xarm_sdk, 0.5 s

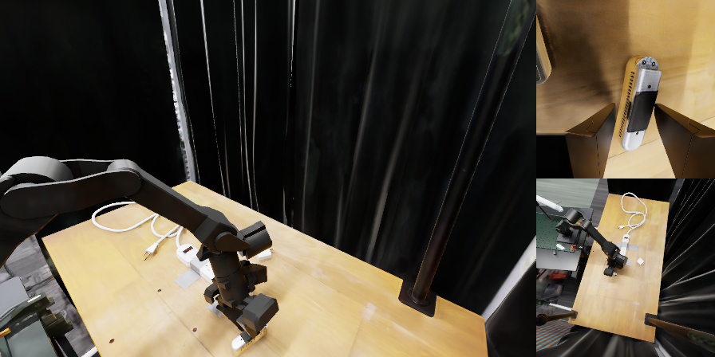R 377 -208 29, -5 -39 -92, -5 -92 40, 34. Camera 173 -413 524, 72 54 -43, 60 -80 1
arm.set_servo_cartesian([376.7, -207.8, 28.8, 156.6, 1.6, -4.0])
arm.set_gripper_position(334)

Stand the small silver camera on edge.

arm.set_servo_cartesian([376.3, -209.5, 23.4, 156.8, 1.6, -4.0])
arm.set_gripper_position(102)
